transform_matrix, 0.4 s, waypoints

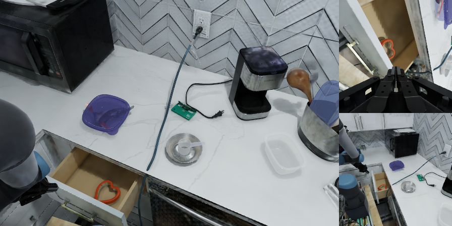R 119 301 47, 61 -35 -71, 62 -35 71, 1. Camera -82 -212 838, 61 29 -74, 42 -91 0
matrix: 0.499 0.615 0.610 0.119 0.867 -0.352 -0.353 0.301 -0.002 0.705 -0.709 0.047; gripper: 0.001

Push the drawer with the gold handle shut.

matrix: 0.499 0.616 0.610 0.116 0.867 -0.352 -0.354 0.299 -0.004 0.705 -0.709 -0.016; gripper: 0.000
